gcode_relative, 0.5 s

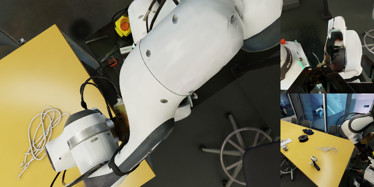R 122 198 309, -77 16 -61, 27 96 -9, 58. Camera 129 131 997, -1 -2 -100, -85 53 0

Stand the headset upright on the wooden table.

G91 G1 X-0.2 Y-0.3 Z0.1 A0.3 B0.1 C0.1 S57.9
